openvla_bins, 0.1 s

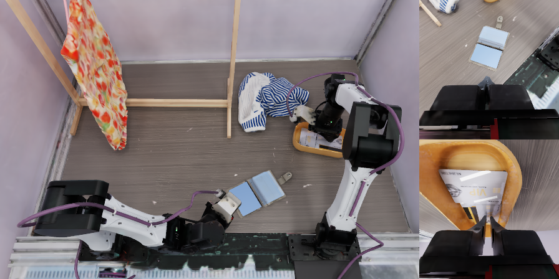R 411 -7 1069, 1 50 87, 27 -84 48, 10. L 54 221 912, 63 -32 71, 72 59 -36, 0. Camera 960, -3 -50 -87

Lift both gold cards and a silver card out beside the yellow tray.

128 128 128 128 128 128 26 128 128 128 128 128 128 0
